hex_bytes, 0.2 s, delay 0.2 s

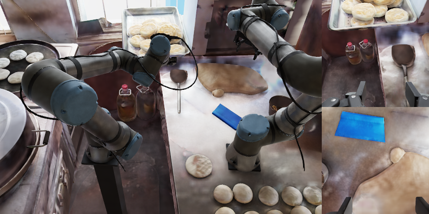R 403 819 1150, -4 100 3, -77 -5 64, 86. L 3 845 1115, 2 75 66, 100 0 -4, 59. Camera 1102, 0 71 70, 100 0 0

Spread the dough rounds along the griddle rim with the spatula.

78D7827CC80980087104967D98498C7FE8377FC7C6
